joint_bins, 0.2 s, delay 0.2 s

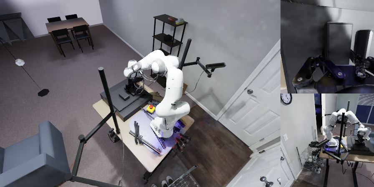R joints 145 23 27 -119 1 131 -11, 45 551 142, -22 -9 -97, -97 -2 22, 69. Camera -542 -226 1141, 47 49 -73, 73 -68 0

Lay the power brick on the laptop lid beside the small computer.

127 129 129 128 127 128 129 85
